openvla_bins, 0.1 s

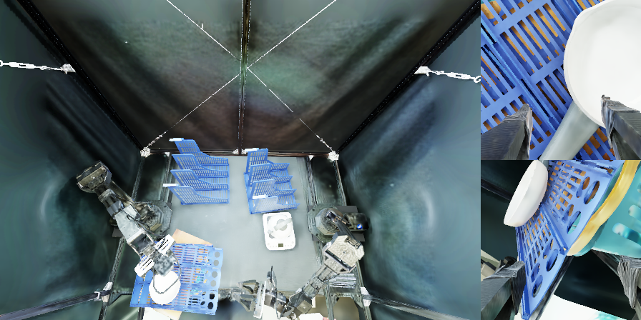R -12 521 807, -95 -26 18, 20 -6 98, 53. L -278 410 781, 28 76 58, -61 61 -51, 40. Camera 1139, 2 -44 -90

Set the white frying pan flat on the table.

128 128 128 128 128 128 188 130 135 132 126 126 125 145
